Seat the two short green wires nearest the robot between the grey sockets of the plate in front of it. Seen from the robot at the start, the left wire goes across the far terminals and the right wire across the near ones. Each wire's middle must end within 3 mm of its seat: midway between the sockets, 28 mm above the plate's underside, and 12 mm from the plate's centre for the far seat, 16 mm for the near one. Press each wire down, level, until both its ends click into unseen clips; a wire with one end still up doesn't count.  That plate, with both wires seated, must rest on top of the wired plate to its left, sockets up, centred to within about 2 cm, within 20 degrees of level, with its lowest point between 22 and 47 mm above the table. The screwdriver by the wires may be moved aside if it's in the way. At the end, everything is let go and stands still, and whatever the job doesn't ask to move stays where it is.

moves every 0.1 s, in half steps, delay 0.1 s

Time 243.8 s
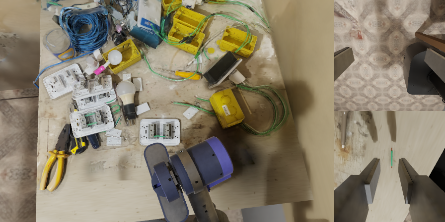C574 R499678250499600499534499406023e541643190 L337652257498600499600502500090e333639201

R501512496
R500506500
hold
hold
hold
R497516498500500500492
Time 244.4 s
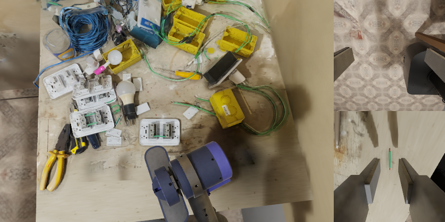C574 R499679250499600500534500406023e542644188 L337652257498600499600502500090e333639201

R491532498500498500492
R494536498
R498534496
R500522497
R500512500
